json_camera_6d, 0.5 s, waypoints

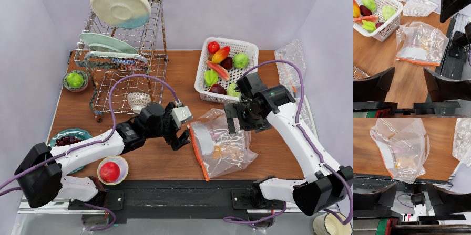R 236 46 841, -2 24 97, 99 -13 6, 86. L 24 48 883, 80 -8 60, 41 80 -44, 84. Camera 954, 1 -49 -87
{"right": {"position": [0.236, 0.046, 0.841], "rotation": [-0.143, -0.962, 0.233, 0.989, -0.133, 0.056], "gripper": 0.086}, "left": {"position": [0.024, 0.048, 0.883], "rotation": [0.438, -0.601, -0.669, 0.412, 0.795, -0.445], "gripper": 0.084}}

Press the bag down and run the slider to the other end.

{"right": {"position": [0.233, 0.023, 0.830], "rotation": [-0.129, -0.984, 0.127, 0.990, -0.119, 0.079], "gripper": 0.085}, "left": {"position": [0.013, 0.062, 0.869], "rotation": [0.531, -0.605, -0.594, 0.410, 0.796, -0.445], "gripper": 0.086}}
